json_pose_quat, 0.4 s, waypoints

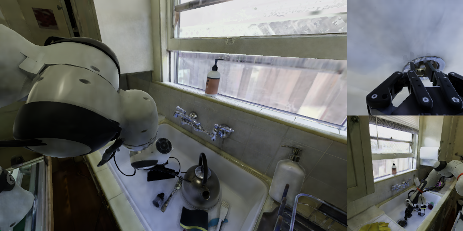R 523 30 -151, 13 47 -87, -88 46 11, 29. Camera 236 -464 501, 58 67 -46, 76 -65 2
{"arm": {"position": [0.523, 0.030, -0.151], "rotation": [0.182, -0.492, 0.834, 0.174], "gripper": 0.029}}

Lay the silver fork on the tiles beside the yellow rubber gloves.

{"arm": {"position": [0.509, -0.077, -0.107], "rotation": [0.057, -0.315, 0.943, 0.089]}}
